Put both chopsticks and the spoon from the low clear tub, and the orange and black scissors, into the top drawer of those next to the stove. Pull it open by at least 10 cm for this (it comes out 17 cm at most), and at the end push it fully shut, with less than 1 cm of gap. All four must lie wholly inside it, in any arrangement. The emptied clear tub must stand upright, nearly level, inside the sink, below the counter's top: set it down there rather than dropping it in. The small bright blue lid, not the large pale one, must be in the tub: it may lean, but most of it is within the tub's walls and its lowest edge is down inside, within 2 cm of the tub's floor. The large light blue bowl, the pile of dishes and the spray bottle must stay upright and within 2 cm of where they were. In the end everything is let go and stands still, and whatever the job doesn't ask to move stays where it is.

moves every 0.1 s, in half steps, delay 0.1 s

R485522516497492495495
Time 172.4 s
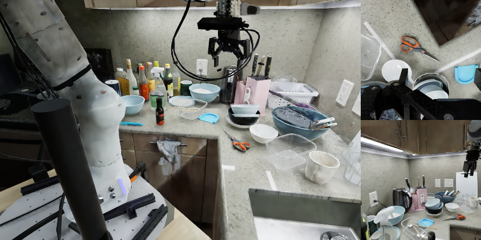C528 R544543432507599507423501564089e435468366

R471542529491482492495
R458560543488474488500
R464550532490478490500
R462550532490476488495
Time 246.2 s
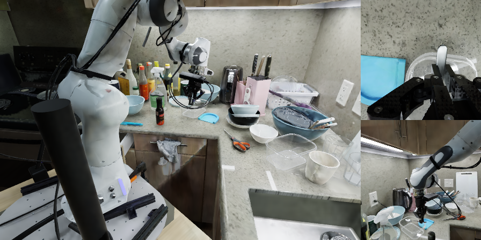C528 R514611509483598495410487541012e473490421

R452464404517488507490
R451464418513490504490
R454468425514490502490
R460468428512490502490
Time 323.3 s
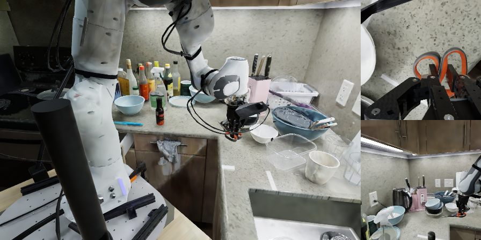C528 R561619439512599507410514459019e479478390

R448456475491504494490
R455458478493504495490
R461458479493504493490
R463460481495502493490
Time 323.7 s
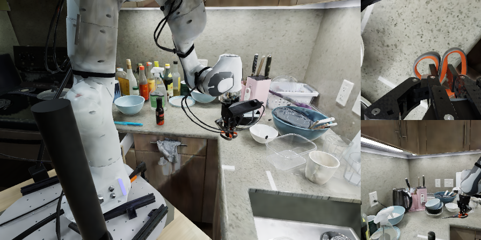C528 R555617437513599504409513460019e473476390

R465460482495502495490
R465460482495502495490
R471462483495504495490
R474466483495502495490
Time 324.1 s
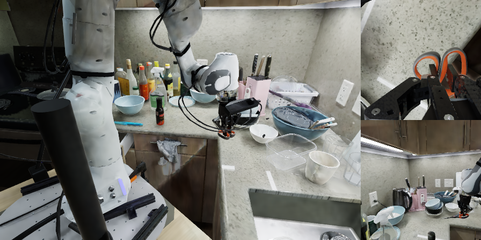C528 R553615437513599503409513460019e471474390

R478468484495502495490
R482470485497502495490
R484472485497502495490
R484472485497502493490
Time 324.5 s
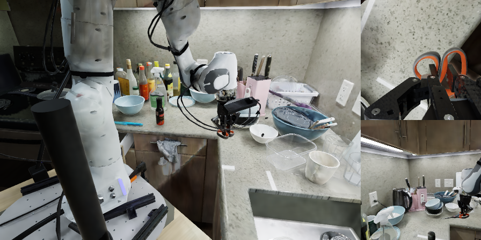C528 R552615437513599503409513460019e469474389

R486472487497502493490
R492474490
R497478495
R502488498
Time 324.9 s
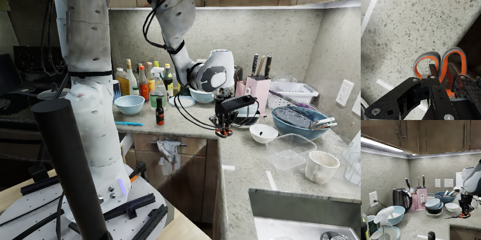C528 R549612435515599501409514461019e466472389

R504496499
R504504501
R504508503
R504508503
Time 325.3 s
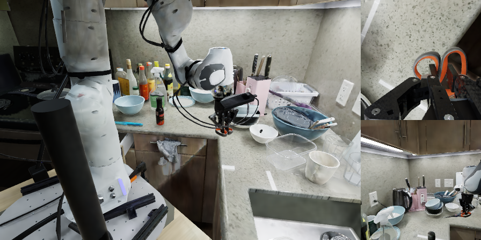C528 R549610435516599501409515461019e463472388

R503506505
R503506505
R503506505
R503506505
R505504505
R505502505
R507500505
R507500505
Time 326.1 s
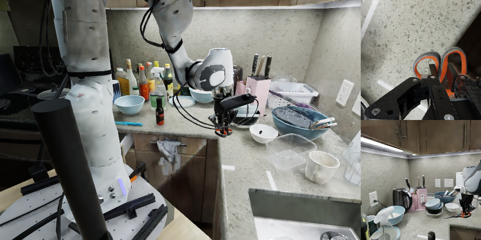C528 R549611434516599501409515461019e464472388

R506500503
hold
hold
hold
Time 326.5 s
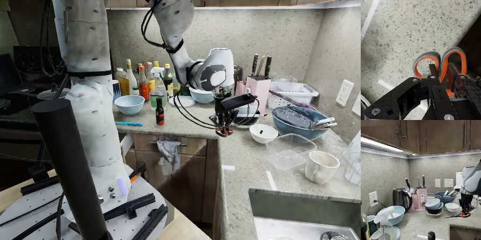C528 R550611435516599501409515461019e464472389

hold
R472490499496500499490
R441484500492500499490
R413476499490502498490
R420474494492502499490
R409470486490502498490
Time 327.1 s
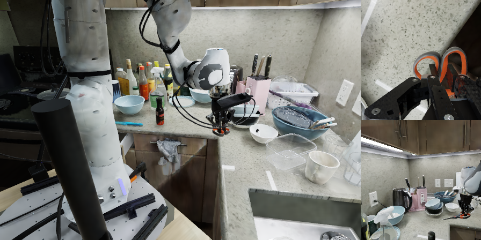C528 R545611437515599499409514460019e462471389

R404470479486504498490
R390472477484504497490
R406476480486502498490
R403478477487502496490
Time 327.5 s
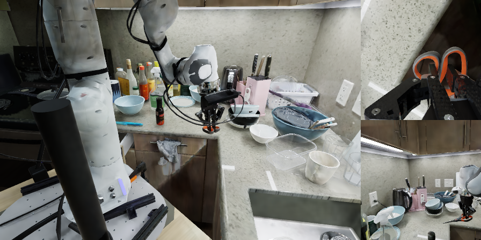C528 R533609438515599494409511460019e454469388

R401480475487500496490
R393482475484500497490
R411484476486500498490
R409484476487500496490
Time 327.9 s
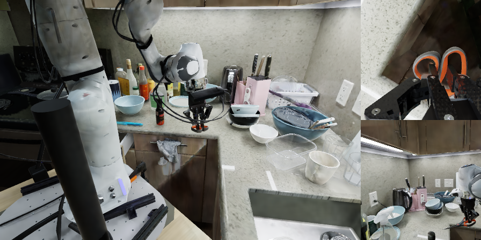C528 R521608437515598488409509459019e445468386

R406484478485500495490
R394486477482500497490
R412486479486500498490
R410488480486500498490
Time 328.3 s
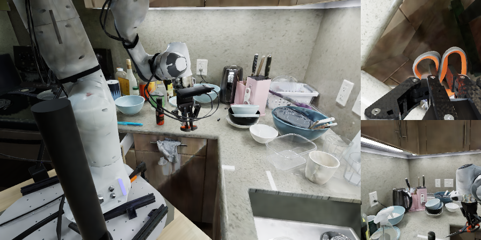C528 R510608437516597481410506457019e438467385

R408490478486500498490
R396492480486500498490
R414492481488500498490
R412494481488498498490
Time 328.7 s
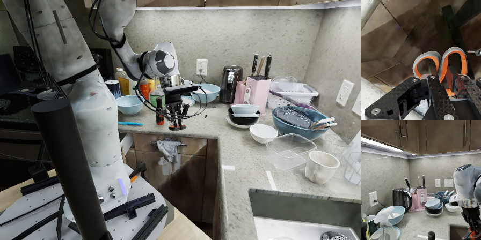C528 R496607437516595474411503454019e431468383

R410494478488498498490
R402498481486498498490
R418498482488500498490
R418498482490498496490
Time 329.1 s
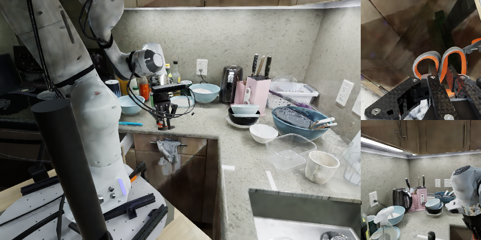C528 R484608438518593468412500452019e427468381

R414502481490498496490
R404504481488498498490
R422502482490498496490
R420504484492498497490
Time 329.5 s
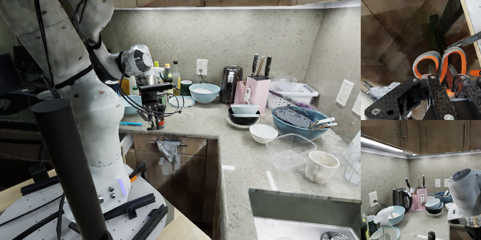C528 R471609438519591464414498449019e424468379

R417506486492500497490
R407510486490500496490
R423510487492500499490
R421514490492500499490
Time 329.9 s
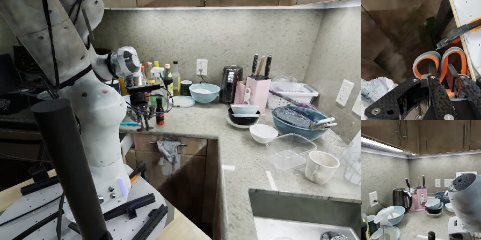C528 R460610438523589461415499447019e422469379

R414516493492502501490
R403520497492504501490
R415518497491504503490
R415522499491506503490e533498542
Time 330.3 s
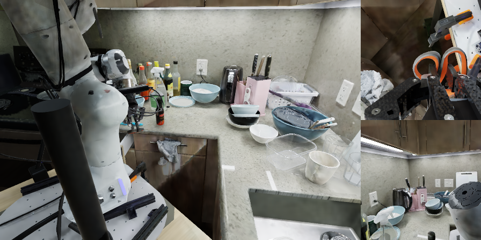C528 R449612438526588460416500445019e423469380

R411526499493510503490
R403530499493510503490
R421526498493508503490
R422530503493512503490
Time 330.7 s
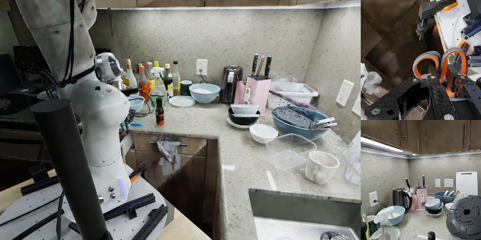C528 R438615439525588459415499447019e426469385

R423536509495516503490
R417542512497518504490
R415552522501522504490
R416560530503526505490
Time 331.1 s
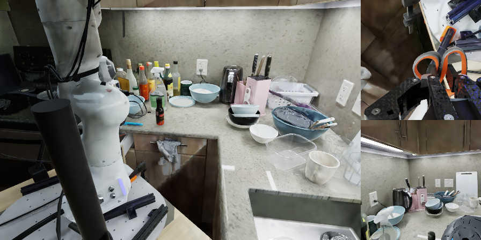C528 R426620441523588458412499452019e433470395

R426558530503526507490
R436560540505528507490
R446564552507530505490
R462552544506524503490
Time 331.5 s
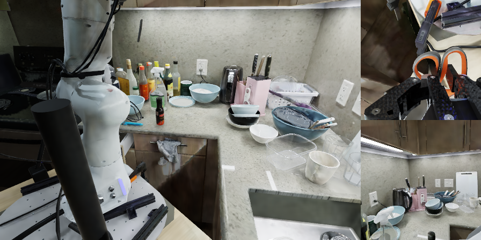C528 R417627447517590460407500463019e443474409

R467552549508524501490
R472554558512526500490
R476554565516526499490
R480556568519526497490
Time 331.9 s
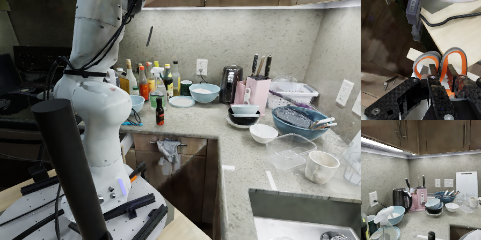C528 R413634456511593464403502474019e449480419

R480552557519524497490
R480550547521522498490
R474546530523520498490
R473542518525520498490
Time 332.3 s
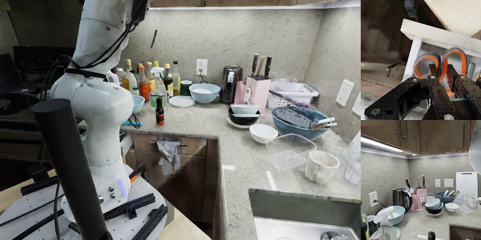C528 R411641466508596473401505487019e449485426

R471540505526518501490
R473536493526518503490
R478536484526518504490
R483536481525518506490
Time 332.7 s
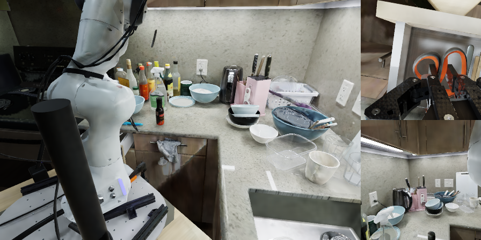C528 R406648470506599486400505497019e446488430

R489538484523520510490
R492536486518520511490
R496532487512516510490
R498526489507514509490
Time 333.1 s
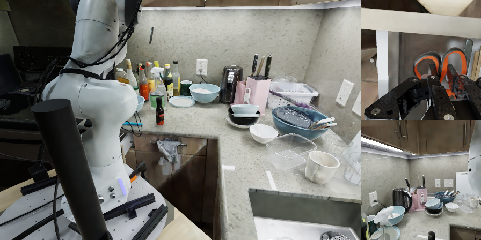C528 R404654469501600498400501506019e441491433

R497522491505512509490
R497520495505510509490e469516513
R496520499505510509490
R494520499503508507490
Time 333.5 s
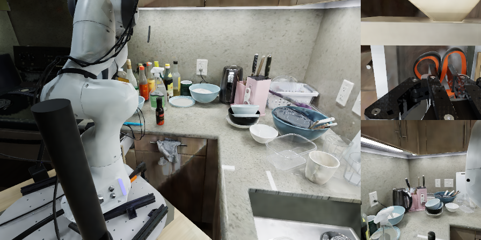C528 R405657469496600501401496512019e437493435

R492518499503508507490
R494512499501506504490
R494508499
R496502499
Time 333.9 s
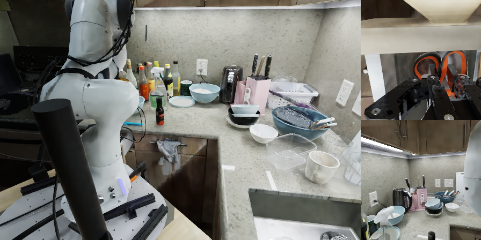C528 R405660469494600502401494515019e434496437

hold
R496498497
R496498497
R499498496
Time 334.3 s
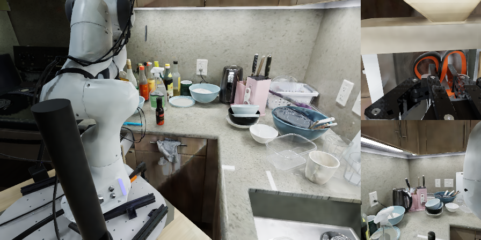C528 R404660469494600502401494516019e434496438

R499498496
R499498496
R501498496
R501498496
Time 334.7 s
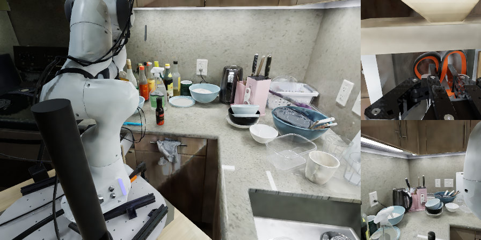C528 R404660469494600503402493516019e433496438

R501498496
R501498496
R501498496500500500514
R501498496500500500507
R500498498500500500507
hold
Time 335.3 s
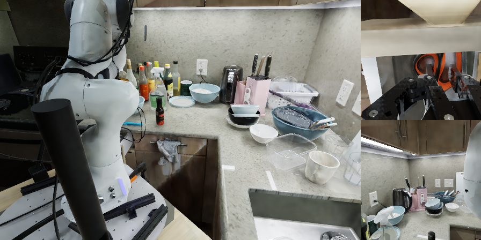C528 R404660469493600503402493516027e433496438

hold
hold
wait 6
R504468499
R506438499
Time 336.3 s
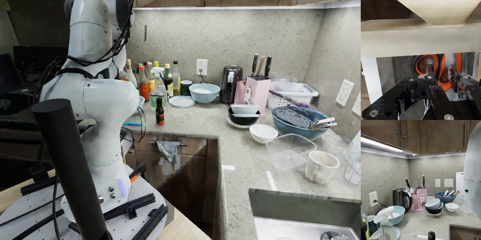C528 R404660469493600503402493516026e434496437

R507432497499504508500
R513436498498508514500
R504444490497508520500
R489452484496508524500
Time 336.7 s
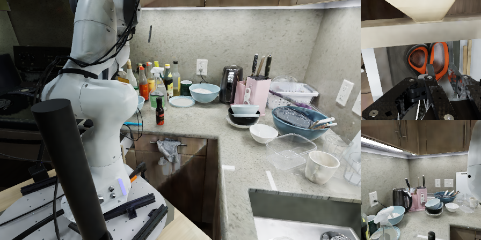C528 R402653469489599503402489519026e441491434

R467450480497504528500
R449444481499502530500
R438438483501500531500
R434436484501498531500
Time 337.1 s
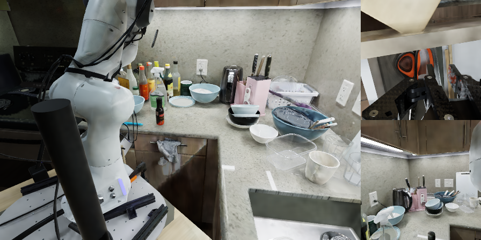C528 R397645466475597502406476523026e454489429

R432432484498492532494
R428430483496488532494
R436432483491480529489
R442432486485474528494
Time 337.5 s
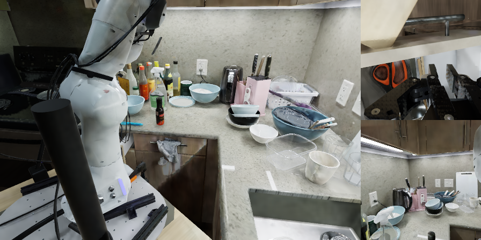C528 R388635462464593499408465519019e465489424

R451438489482468523490
R459440493480466521495e624576485
R468450498479464517490
R474458499479462515495
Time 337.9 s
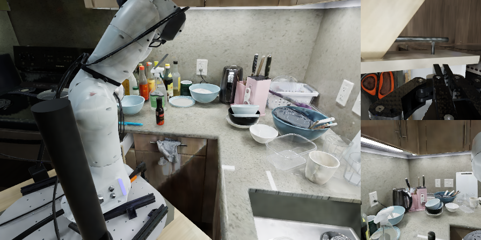C528 R384629456462591485408462508007e480494420

R478472496480460509494
R481482493481460505500
R480502486486460502500
R477520480490460498500
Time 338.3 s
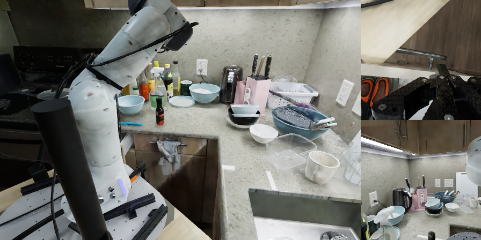C528 R383627451467589469407464494001e485500422

R472540475495464495500e445516561
R471558471499466492500e427512566
R474570475506470489500
R477574482512472488500
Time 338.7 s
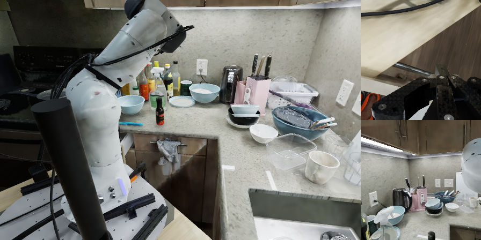C528 R380634443477589460408467479001e480503429

R483552503514482492500
R484548509516488493500
R487544516515492495500
R489544514515492495500
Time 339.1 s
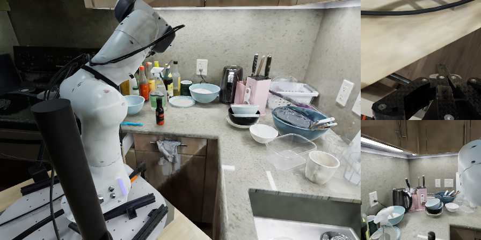C528 R378643437486591461410472467001e470504437

R489532516513496496500
R487528518513496496500
R488524522513498496500
R488524522513498498500
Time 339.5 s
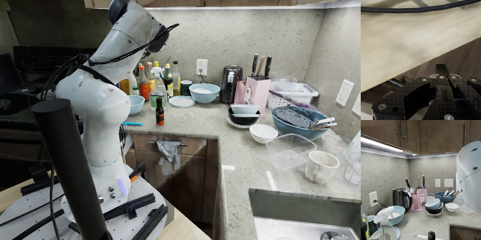C528 R378648435490593464410476463001e464505440

R488522522513498498500
R488518522513498498500
R488518522511498498500
R488516522510498500500
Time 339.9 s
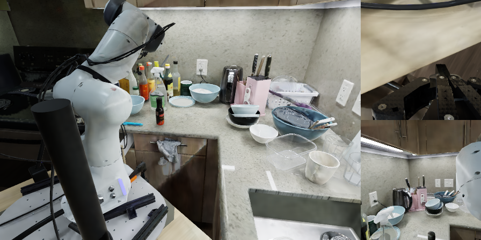C528 R377652435492594467411479460001e460506442

R488516522510498500500
R490510523508500499500
R490506523506502501500
R490500525506502501500
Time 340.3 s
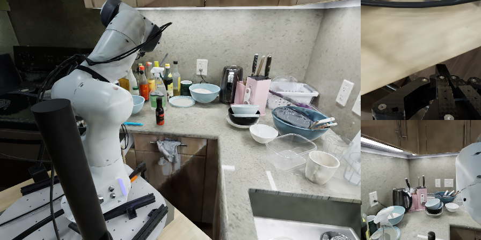C528 R377654434494595469411481458001e457506443

R490500525506502503500e484492499
R490500525506502503500
R490500523
R493498519
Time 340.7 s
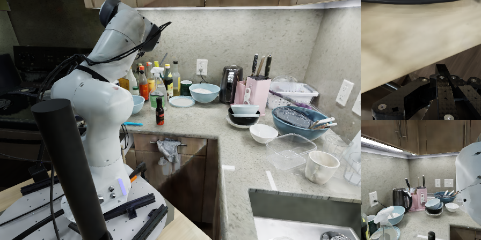C528 R376655435493595470411480459001e457506443

R496498513
R497498506
hold
hold
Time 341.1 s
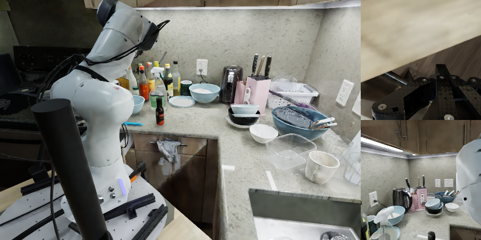C528 R376654438493596472411481458001e455505443

hold
hold
hold
hold
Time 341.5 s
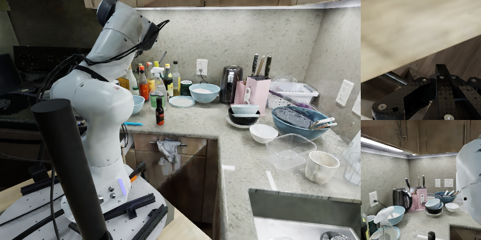C528 R376654438493596472411481459001e455505443

R500502510504502499500
R500504522509504495500
R503504541517506495500
R506506558523508494500
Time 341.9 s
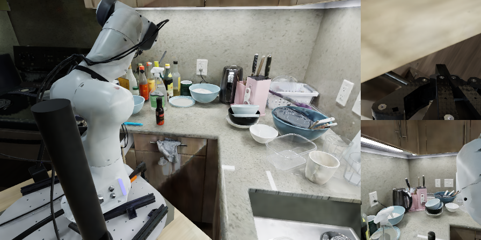C528 R376655438493596473410482460001e454505443

R509506575532510493500
R512506583536512494500
R515506598542514493500
R517506613546516494500
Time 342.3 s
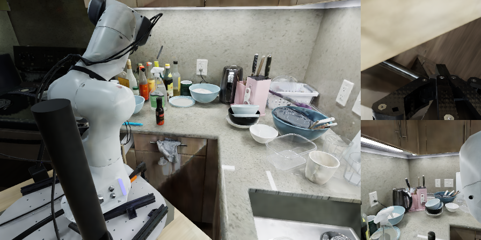C528 R376656445493599485408488464001e448502442

R519506621552518495500
R519506625553518497500
R519506623555518499500
R518506617553518501500
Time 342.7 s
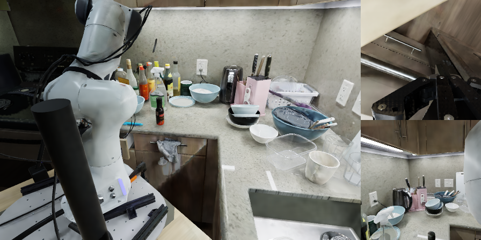C528 R377657457494600505405496469001e440499440

R516504594540514501500
R513506586536514502500
R511506577534512502500
R508508570534510502500e506518513
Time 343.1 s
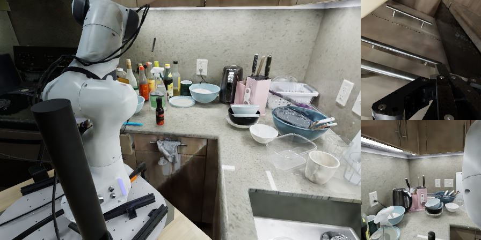C528 R379657469495596527403501476001e438499440

R504510560528508503500
R503510553524508504500
R500512549520506503500
R500512547520506503500
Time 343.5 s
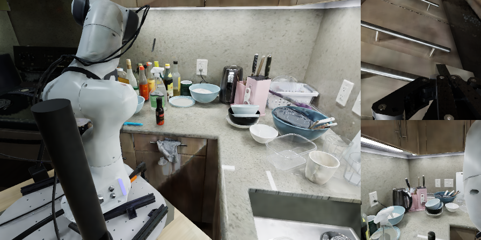C528 R380657475495592539402504480001e437499441

R501512543518504503500
R501512543517504505500
R501512543517504505500
R499512540515504505500
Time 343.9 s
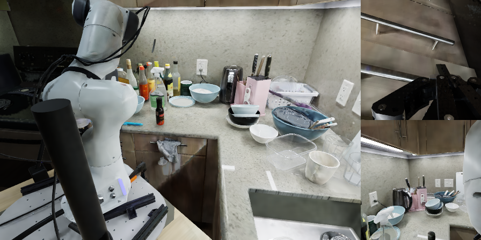C528 R381657478495589545402504481001e437500441

R500510535513504504500
R499510528510504504500
R497510526508502503500
R498510524506502503500
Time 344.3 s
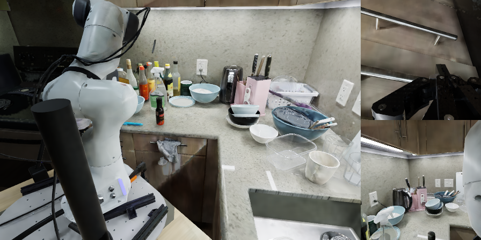C528 R381657480495587548402504483001e437501442

R498510522506502503500
R499508520
R498508514
R499504508
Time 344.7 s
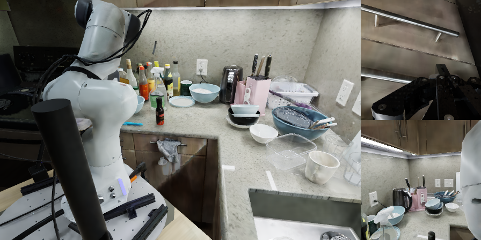C528 R381658482495586550401504484001e438502443

R499502506
R499498504
R500496502
R500494502
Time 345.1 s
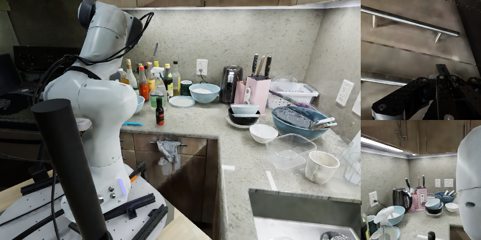C528 R381659482494586550401503484001e440504444

R500494502
R500494502
R500494502
R500494502
R500494502
R500494502
R502494478492498501500
R502496456482498501500
R516480442475506502500
R532468433469512501500
R553454430470516499514
R567444429470518497505
